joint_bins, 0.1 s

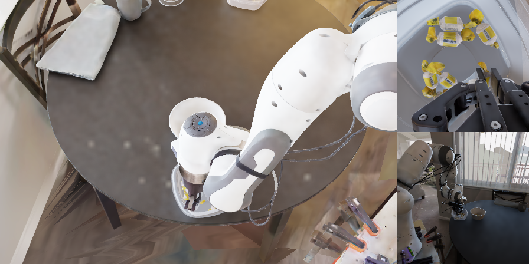R joints 16 42 11 -119 -6 162 1, 491 274 16, -4 7 -100, -49 87 8, 14. Camera 163 580 1082, 38 -37 -85, -69 -72 0

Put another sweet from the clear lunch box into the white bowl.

127 123 129 126 128 125 128 0
